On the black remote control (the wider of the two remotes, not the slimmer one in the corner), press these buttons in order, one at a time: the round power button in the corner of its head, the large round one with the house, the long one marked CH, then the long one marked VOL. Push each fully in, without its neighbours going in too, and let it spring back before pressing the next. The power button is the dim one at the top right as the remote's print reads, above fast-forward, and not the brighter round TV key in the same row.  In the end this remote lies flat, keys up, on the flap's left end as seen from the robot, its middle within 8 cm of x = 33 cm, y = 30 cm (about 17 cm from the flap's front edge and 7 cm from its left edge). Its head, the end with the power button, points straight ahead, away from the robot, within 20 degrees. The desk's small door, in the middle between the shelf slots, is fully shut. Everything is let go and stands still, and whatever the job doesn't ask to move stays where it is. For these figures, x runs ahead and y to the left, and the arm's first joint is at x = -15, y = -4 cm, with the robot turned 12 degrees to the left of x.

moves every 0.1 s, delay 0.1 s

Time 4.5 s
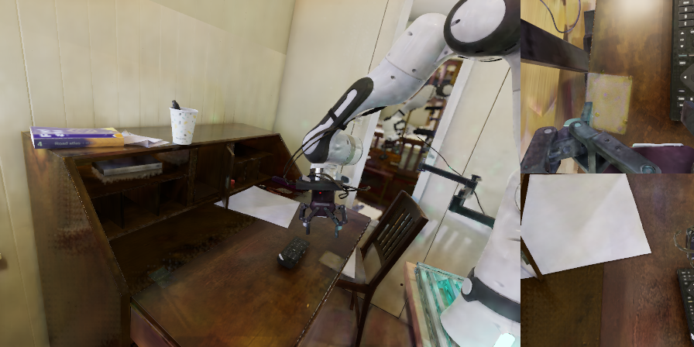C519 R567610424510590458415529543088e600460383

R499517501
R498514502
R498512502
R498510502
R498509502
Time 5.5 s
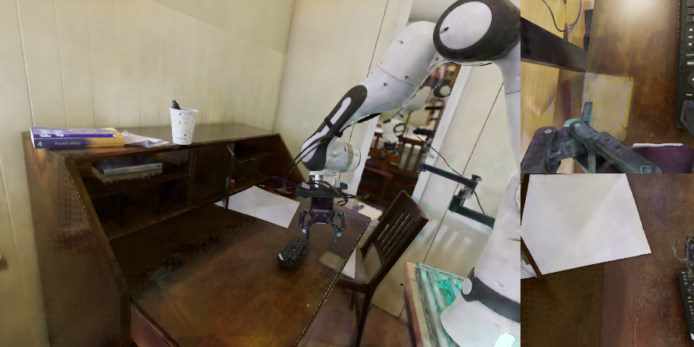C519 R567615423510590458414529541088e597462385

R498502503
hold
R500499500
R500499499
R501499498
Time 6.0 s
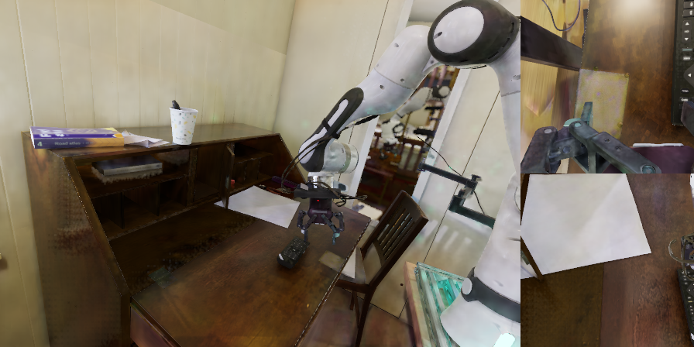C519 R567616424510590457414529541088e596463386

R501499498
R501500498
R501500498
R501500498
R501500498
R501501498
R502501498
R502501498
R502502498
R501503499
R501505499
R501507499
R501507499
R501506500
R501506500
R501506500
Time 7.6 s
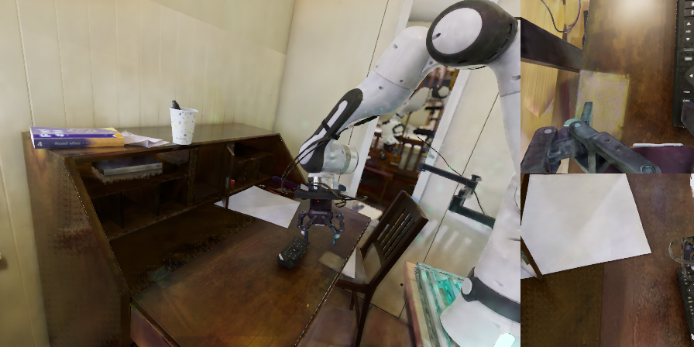C519 R567617424510590457414529541088e597463386

R501506500
R501506500
R501506500
R501506500
R501488499
R502470499
R502470499
R503471499
R499477494
R496483487
R487487476
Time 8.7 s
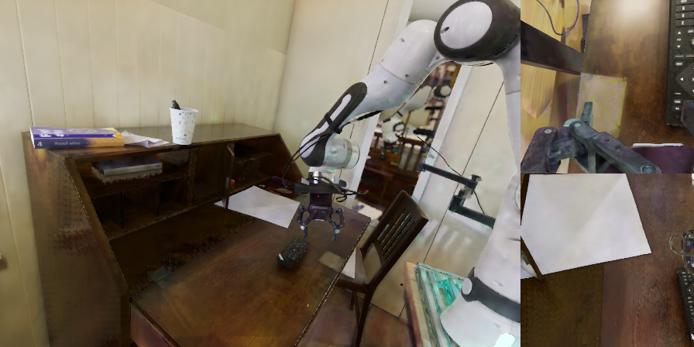C519 R565612424508590457413527541088e598461384

R478488467
R479488470
R477488471
R479489474
R482489479502502500500
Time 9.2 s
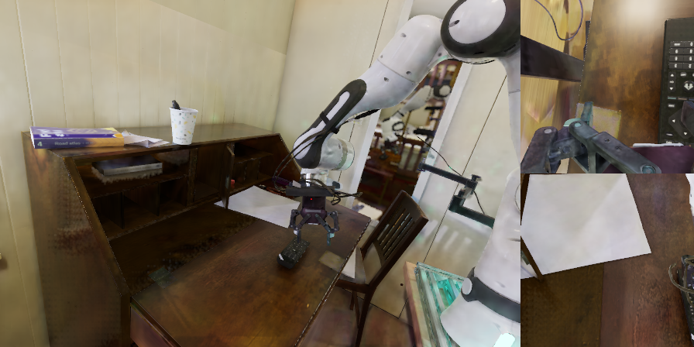C519 R557612413511589456413530539088e597461381

R489496484502503500500
R494502490502503500500
R498504494503503500500
R500505497503502500500
R500506499503502500500
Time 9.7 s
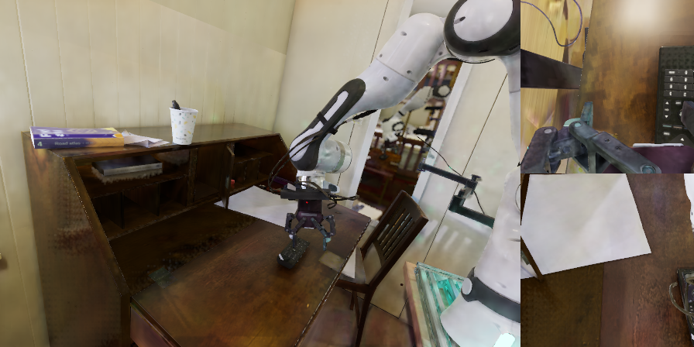C519 R555613409510589455413530540088e596461380

R499504500
R499502501
R499500501
R498499501
R499499500
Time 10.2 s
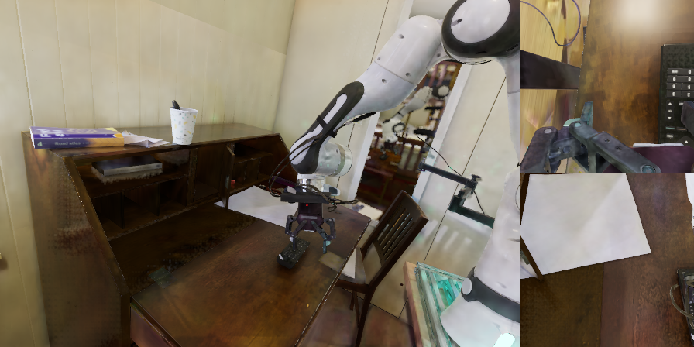C519 R555615409510589456414529541088e595461380

hold
hold
R501498500
R501498500
R501498501
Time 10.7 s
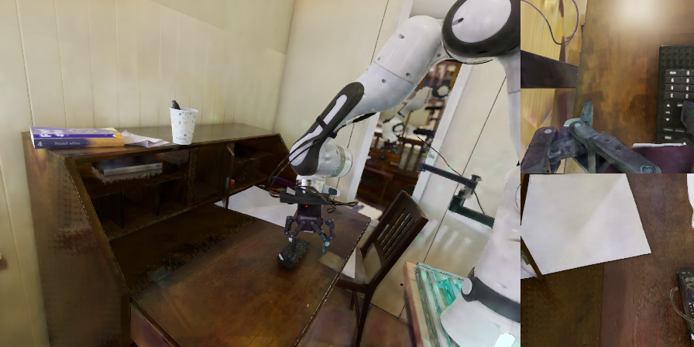C519 R554615408510590457414529541088e595461380

hold
R501499500
hold
hold
R500501499
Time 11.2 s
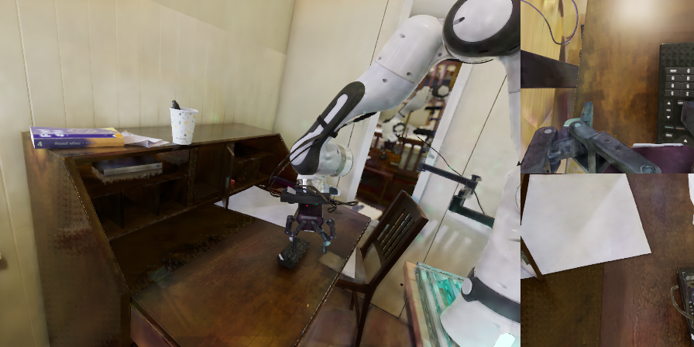C519 R555615409510590457414529542088e595461380

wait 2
R500502500
R500502500
R500502500
R500504500
R499505500
R499508500
R499510500
R499510500
R499509500
R499508500
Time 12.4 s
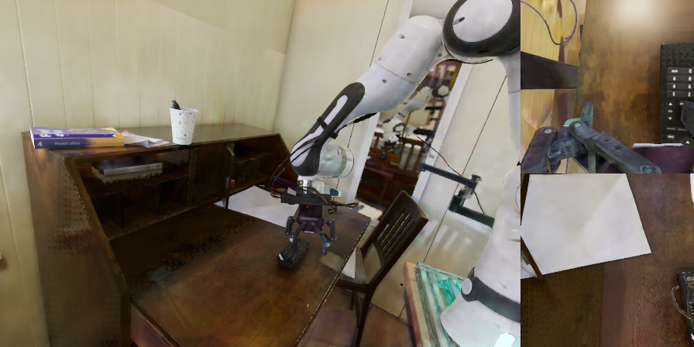C519 R555615408509590458414529543088e595461379

R499508500
R499508501
R499508501
R499508501
R499508500
R500491500
R501474500
R501474499
R502476499
R507481496
R513486493499499497500
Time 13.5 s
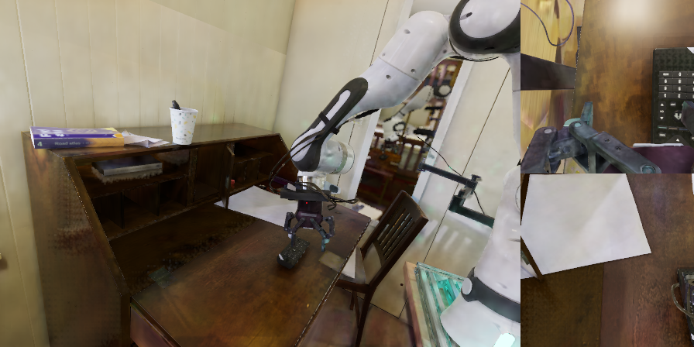C519 R553612409507591458413526543088e597460378

R515496491499499497500
R515501491499499497500
R512502494499499497500
R509503497
R506504500
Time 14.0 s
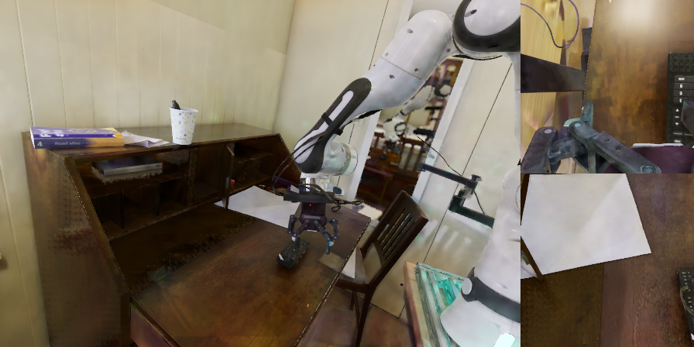C519 R556613405509590456414529542088e597459378

R504503501
R503503502
R503502502
R502502502
R502501502
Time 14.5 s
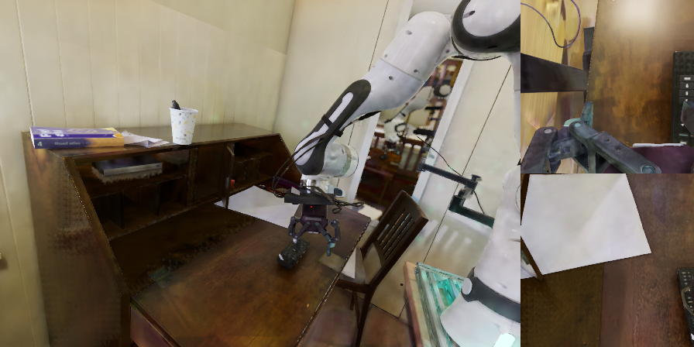C519 R557614405509590457414529542088e597459378

R502501502
R502501502
R502501502
R502502502
R502502502
R501501502
R501501501
hold
R501501501
R501501501
hold
R500501501
R500501501
R500501501
R500501501
R500501501
R499502501
R499501500
R499501500
R499502500
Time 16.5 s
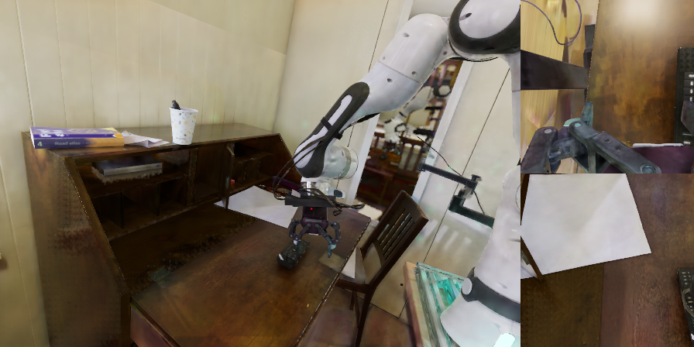C519 R558615405510590457414530541088e596460378

R499503500
R499506501
R499508501
R499508500
R499507500
R499507500
R499507500
R499507500
R499507500
R499507500
R499507500
R500490500
R500473499
R500473499
R501474498
R496480499
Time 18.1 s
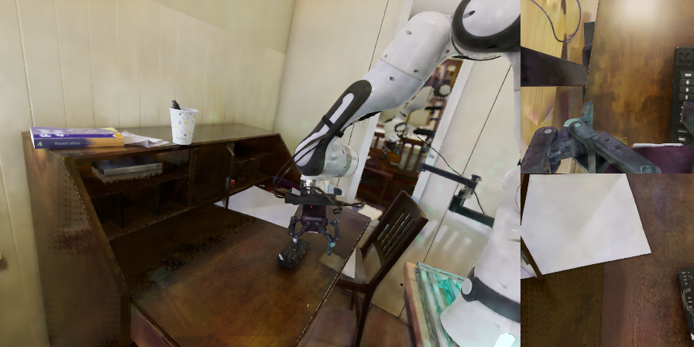C519 R557612407510590458413528540088e597459378

R493485501
R485489505498502498500
R479490509498502498500
R480493508498502498500
R487503505498502497500
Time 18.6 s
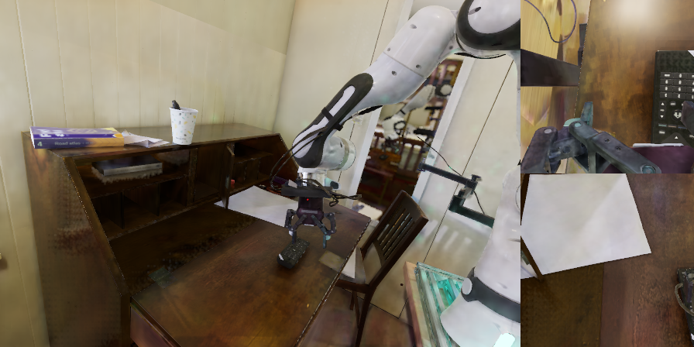C519 R552609410508591459412526540088e598459378

R494510501498502497500
R498512498498502497500
R499511497498502498500
R498509497498502498500
R496505498
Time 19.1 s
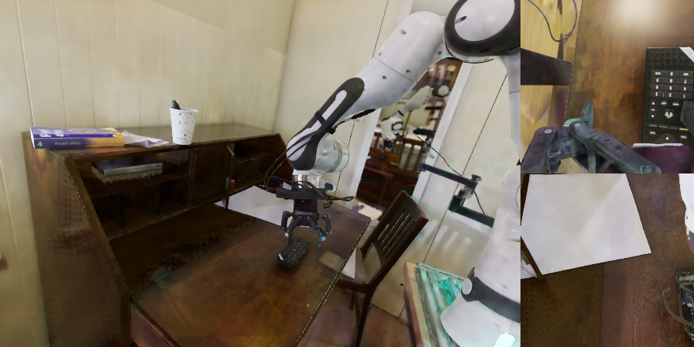C519 R551613410511590458413529540088e595461379

R495503499
R495501499
R496500499
R496500498
R496500498
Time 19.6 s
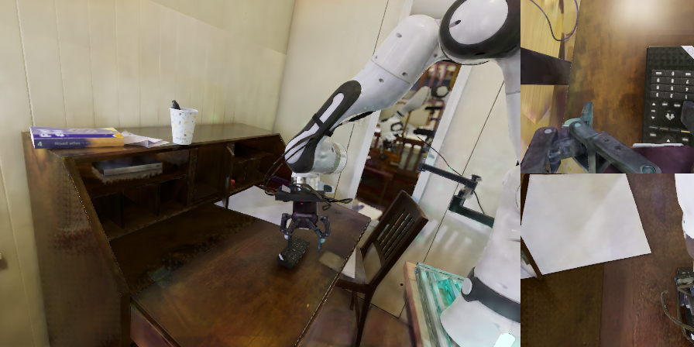C519 R551614410511590458413529540088e593462380

R496500498
R497500498
R498500498
hold
R500500498
R501500499
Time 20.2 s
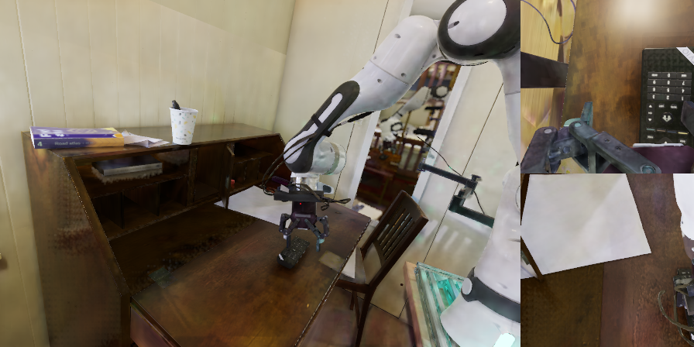C519 R550614410510590458414529541088e593463380

R501500499
hold
R501501499
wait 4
R500501500
R500502500
R500504500
R500506501
R500507501
R500507501
R501506501
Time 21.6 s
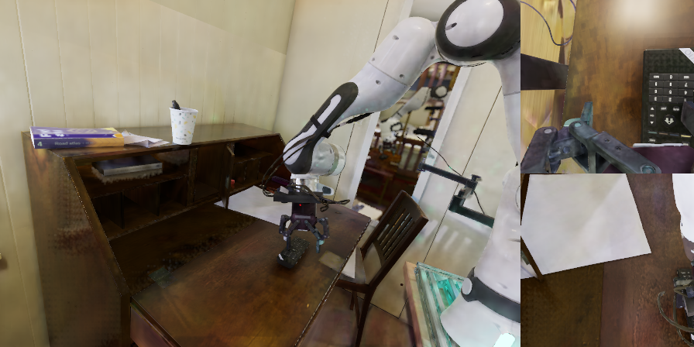C519 R550615409510590457414530542088e593463380

R501506501
R501506501
R501506501
R501506501
R501506501
R501506501
R501492501
R501478501
R500478503504499502500
R500479506508499503500
R500483509514499504500
R501488511520499505500
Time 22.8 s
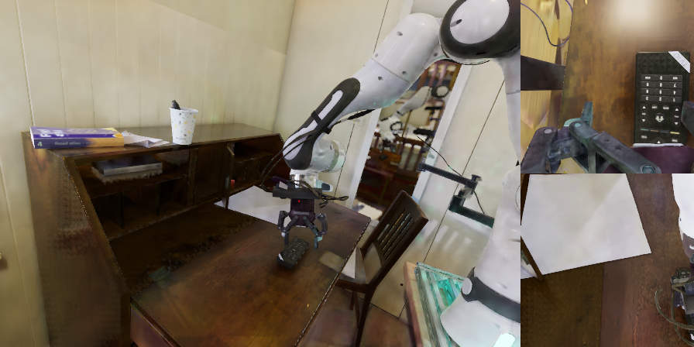C519 R547612411507591460413526543088e594461378

R502491511524499505500
R502491510526499506500
R503492508527499506500
R503492508527499507500
R504501505521499506500
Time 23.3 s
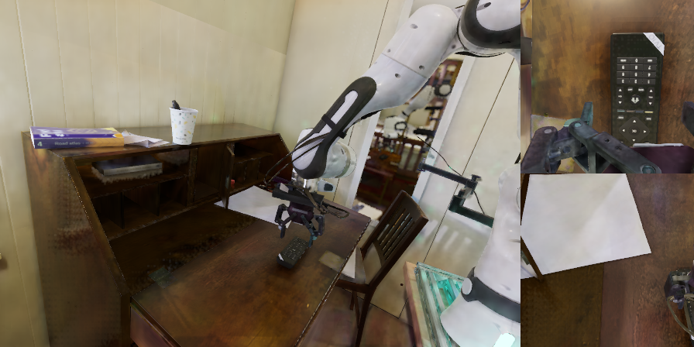C519 R544613417501599488412507548088e596458374

R504507503515499505500
R505508503510499503500
R504511504507499502500
R502512502505499501500
R501512500504499501500
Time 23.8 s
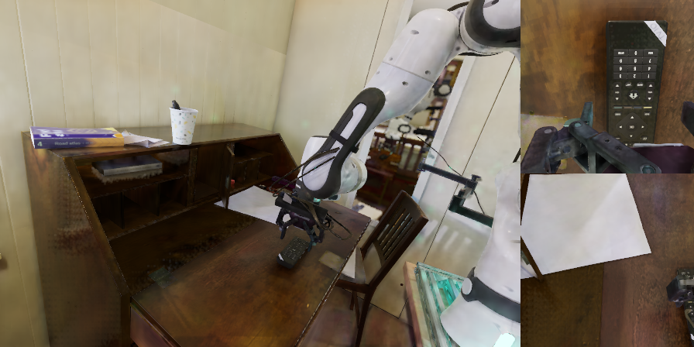C519 R545617419498600500412498548088e594459372

R500511500503500501500
R499509501
R499505502
R498505503
R497505503
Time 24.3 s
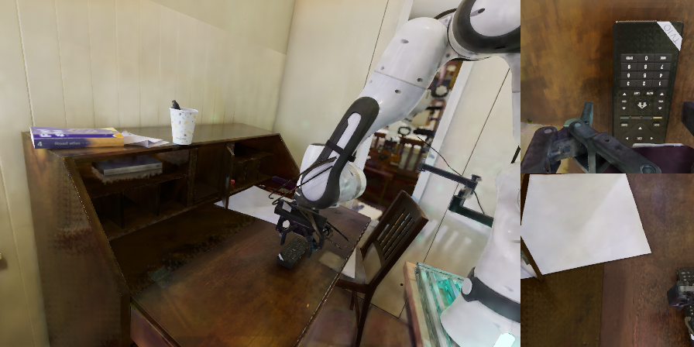C519 R546621418499600501412499548088e591461373

R497505503502499502500
R497503504502499502500
R497501504502499502500
R497499504502499502500
R497498504502498502500
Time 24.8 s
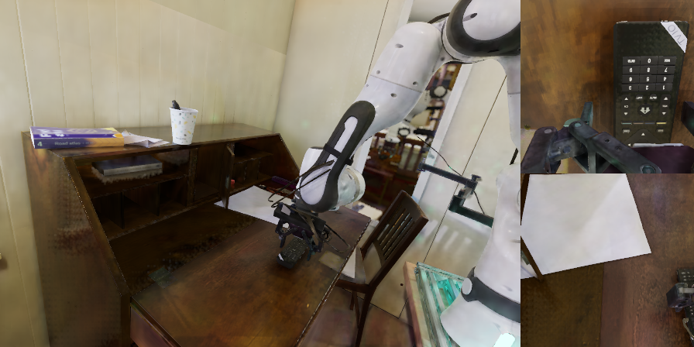C519 R546623418499600500413499549088e590462374

R497497504502498502500
R497497504502498502500
R499497503
R500498502
hold
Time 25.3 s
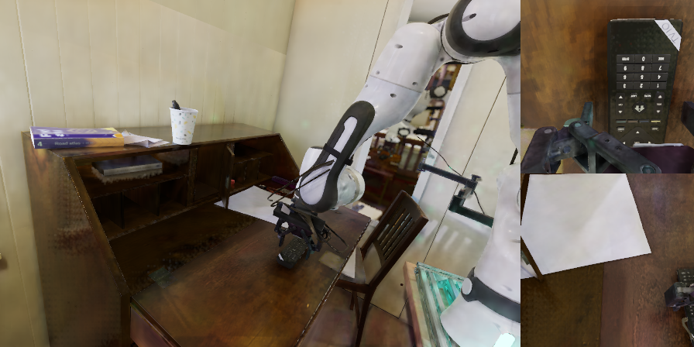C519 R545622419497600502412497548088e590462374

R501499499
R501499498
R502499498
R502499498
R502499499
R502499499
R501499499
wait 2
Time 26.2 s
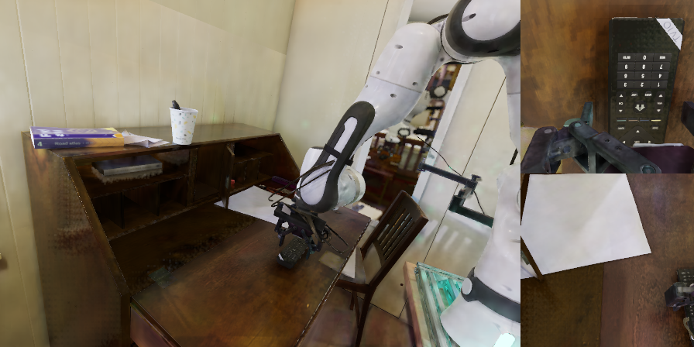C519 R545622419497600502412496547088e590462374

hold
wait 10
R500500500500500500460
R500500500500500500460
R500500500500500500460
R500500500500500500460
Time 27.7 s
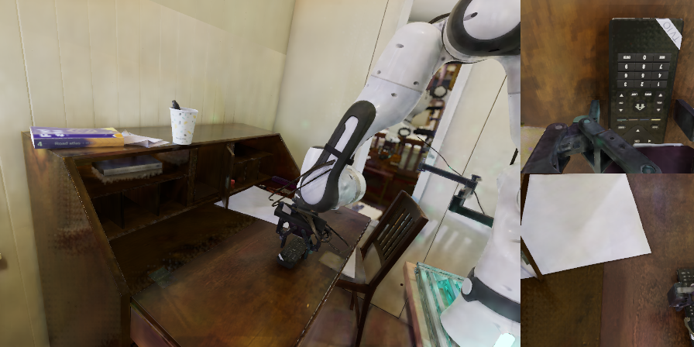C519 R545622419497600502412496547067e590462374

R500500500500500500460
R500500500500500500460
R500500500500500500460
R500500500500500500460
R500500500500500500460
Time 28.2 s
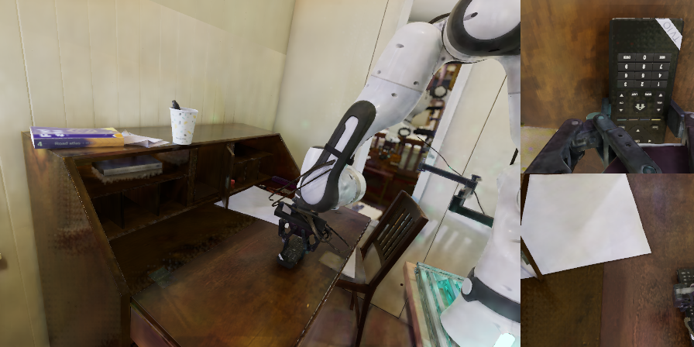C519 R545622419497600502412496547056e591461374

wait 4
R500489499
R499478499
R493469491500496500490
R488465483500492499490
R480472471499485499490
R476481464500481498490
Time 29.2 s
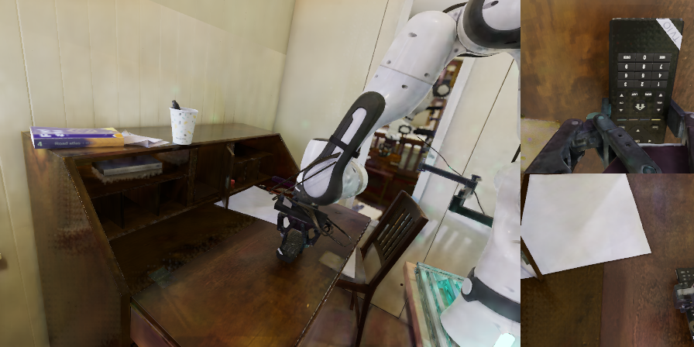C519 R541614416495600503409494540056e594458370

R483490472500484498490
R482496473500483497490
R480498472500481497490
R482499478500483497490
R477498475501481497490
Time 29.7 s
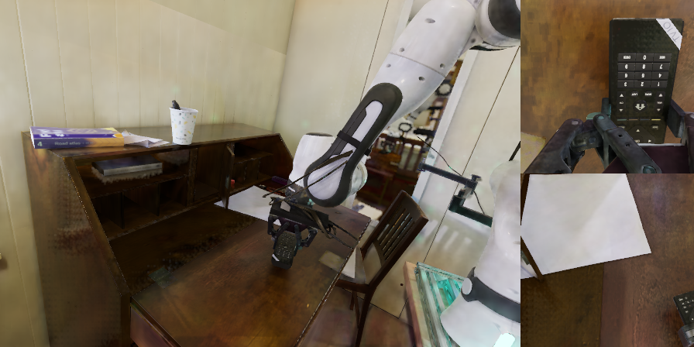C519 R533612403495600502402494520056e595456365

R472497474501479497490
R475498479501483497490
R472499477501482497490
R471500475501479497490
R475502481501482497490
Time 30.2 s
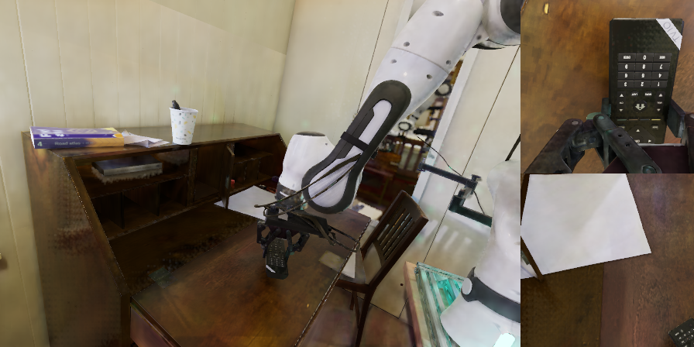C519 R525611393494600502400494497056e594457362

R472503478501481497490
R470505476502480496490
R474507481502482496490
R471508478502481496490
R469509476502479496490
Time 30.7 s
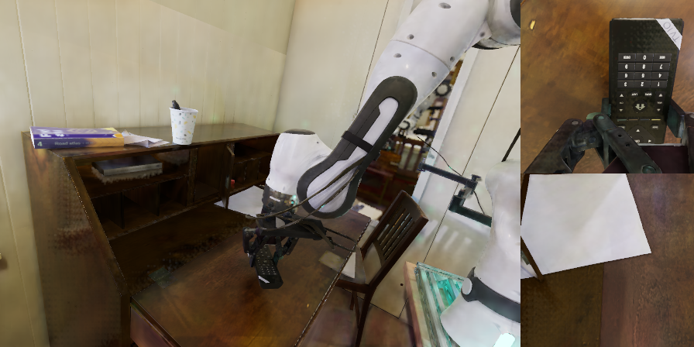C519 R517609382494600501403495475056e592457359

R473508482502483497490
R470508479502481497490
R468509477502479496490
R472509481502482496490
R469509478502481496490
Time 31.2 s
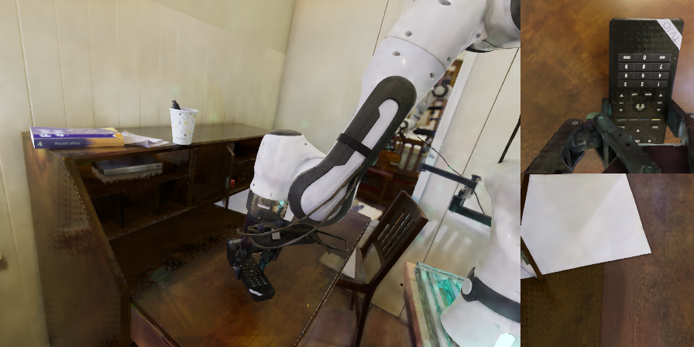C519 R508609371494600500412495453056e589460357

R467510476503480497490
R472510481503483497490
R470511479503481497490
R471511479503479496490
R475511485503483496490
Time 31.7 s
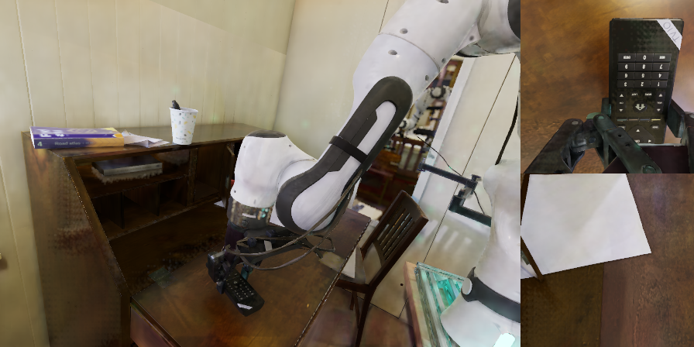C519 R499610361494600500425496434056e585463355

R477516487503486497490
R479520490503488497490
R484521494503491497490
R487523498502494497490
R490524501502496497490
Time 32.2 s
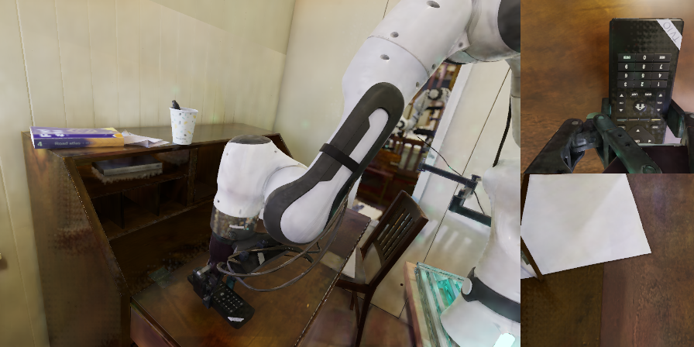C519 R494613355495600500435497424056e580466354

R491523503502497498490
R491522503502498498490
R491520503502499499490
R491517503
R491517503
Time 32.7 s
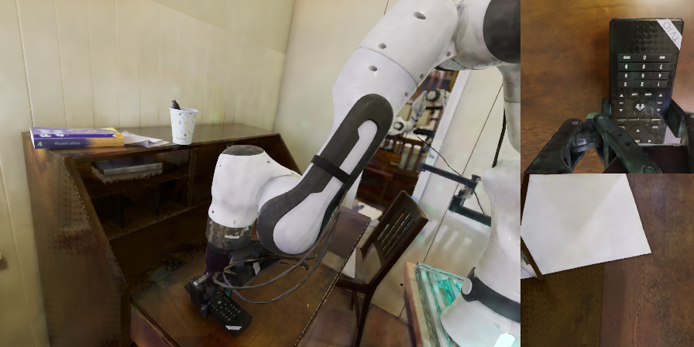C519 R494617355497600500435498424056e577469354

R491517503
R491518503
R491516503
R492514504
R492511504
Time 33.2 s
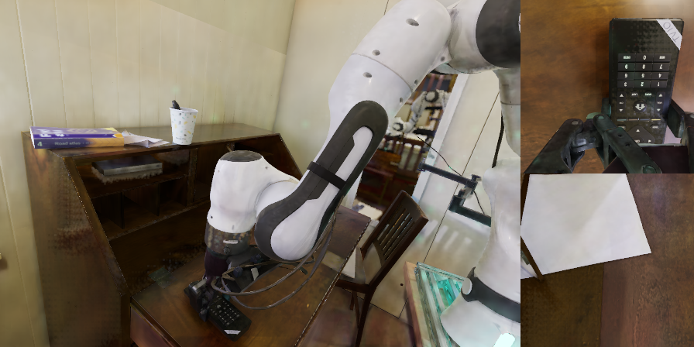C519 R493620355497600500435498424056e576471354

R492510504
R492509504
R492509504
R493509504
R495507503
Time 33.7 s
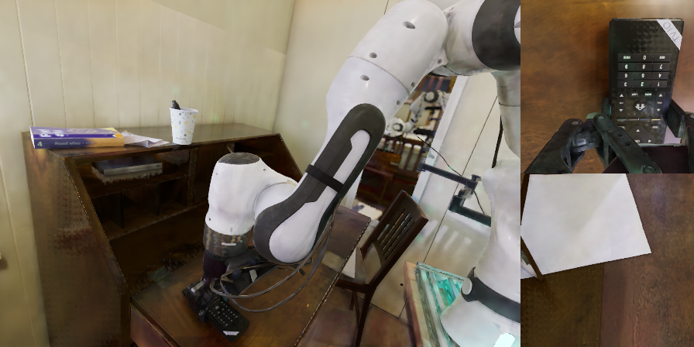C519 R492621355497600501437499423056e575472354

R497505503
R499502501
R500502501
R501502500
R501502500
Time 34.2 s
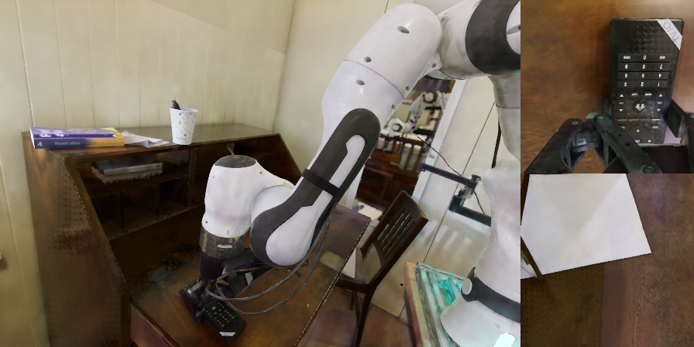C519 R491622355496600502436499423056e574473354

R502501500501500499532
R502500500500500499532
R502500500500500499532
R501499500500500499524
R501497500500500500516
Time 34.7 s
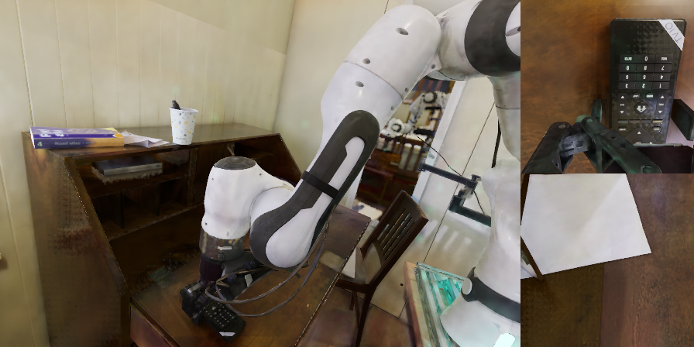C519 R491623356497600502436500423081e574473354

R501496500500500500507
R501496499
R501496499
R502496499
R502496499
R502496500
R502496500
R502496500
R503497500
R504498500
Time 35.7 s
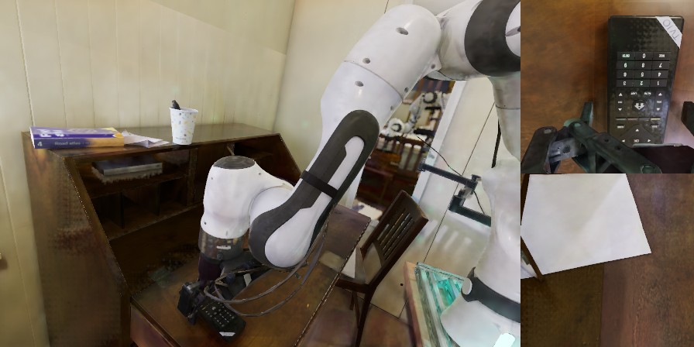C519 R490622356496600502436499423088e574473354

R504499500
R505500500
R505500500
R504500500
R502499500
hold
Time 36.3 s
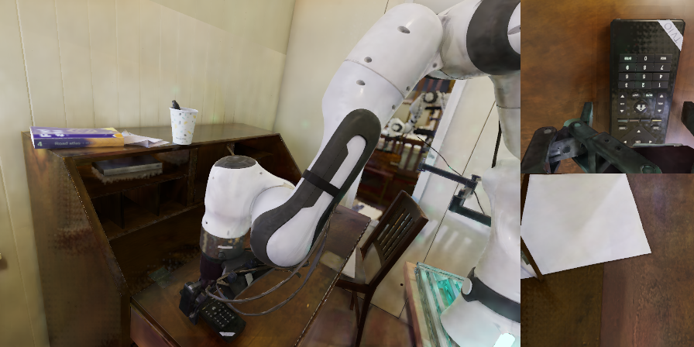C519 R491622356497600502436500423088e574473354

hold
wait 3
R500490500
R500478500
R501459506
R503443512
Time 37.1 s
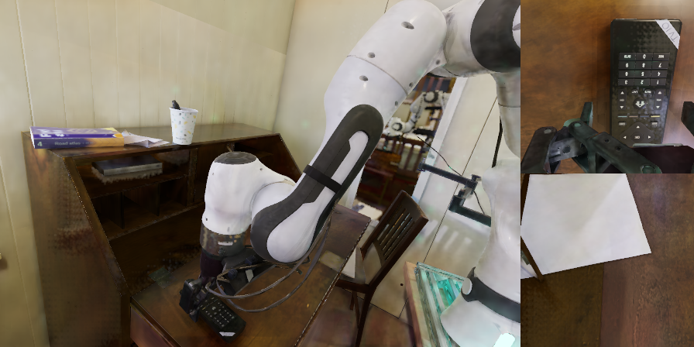C519 R491618356497600503436500423088e577470354

R507449525501500502500
R511462537502500503500
R515477546503499504500
R513491535503499503500
R510497535503498504500
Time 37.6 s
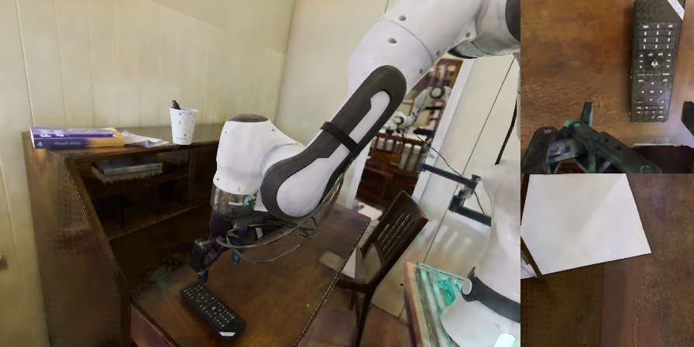C519 R494603368496600506433502425088e585462356

R506498536503498506500
R505498542503498507500
R503498535503498506500
R503497537503498506500
R503496538503497506500
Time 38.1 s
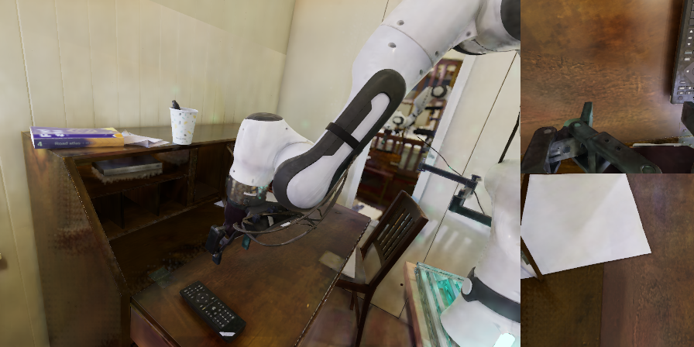C519 R498603381492599510432502427088e588460359

R504495543503497506500
R503496535503497505500
R503496537503497506500
R503496539504497506500
R504496544504497507500
